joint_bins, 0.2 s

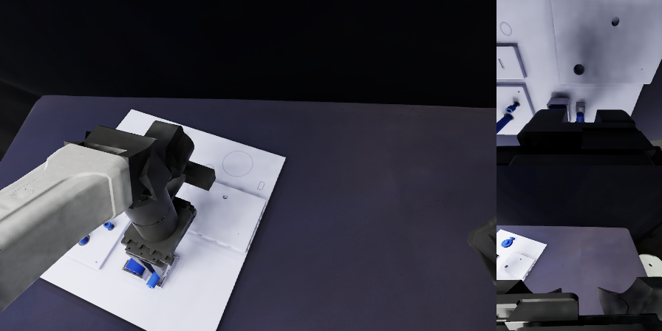R joints 1 72 72 -43 0 0, 332 -245 233, 74 2 -68, 2 -100 0, 73. L joints -14 121 92 -65 -1 5, 330 176 40, -6 3 -100, -33 -94 -1, 11. Camera 225 9 538, 53 5 -85, 5 -100 -3

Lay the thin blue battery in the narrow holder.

128 128 128 128 128 128 253 128 129 129 127 127 129 0
